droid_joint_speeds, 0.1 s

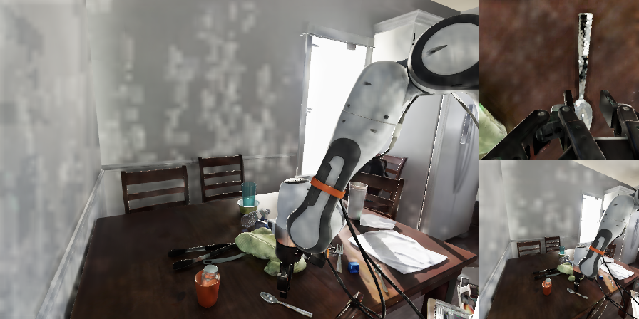R joints 2 15 -2 -150 3 166 -16, 436 0 55, 1 -1 -100, -26 97 -1, 34. Camera 174 570 572, 61 -77 -20, -78 -62 3

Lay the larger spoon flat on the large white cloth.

[0.03, 0.00, -0.02, 0.00, 0.03, 0.01, -0.02, 0.61]
